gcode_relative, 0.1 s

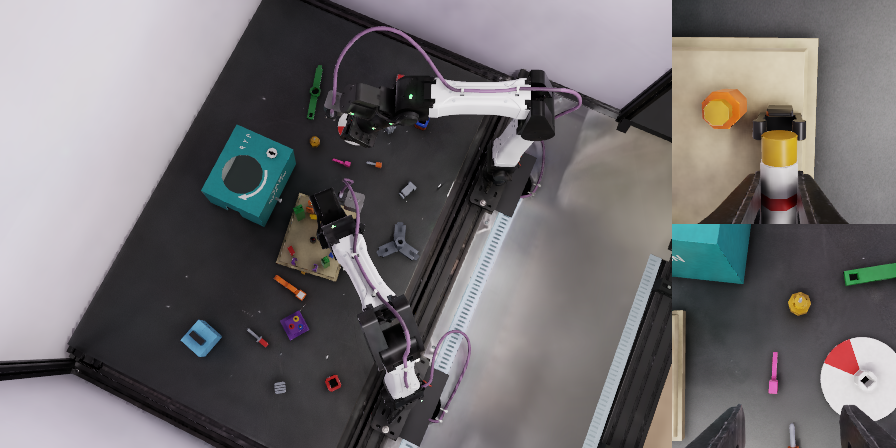R 372 -180 199, 48 6 -87, 14 -99 0, 39. L 291 10 50, 3 -27 -96, -99 -14 1, 14. Camera 192 275 1369, 9 -20 -98, -90 -43 0

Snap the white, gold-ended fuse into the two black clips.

T1 G91 G1 X0.0 Y0.0 Z0.0 A0.0 B0.0 C0.0 S39.9
T2 G91 G1 X-0.1 Y-0.3 Z0.4 A0.0 B0.0 C0.0 S0.0
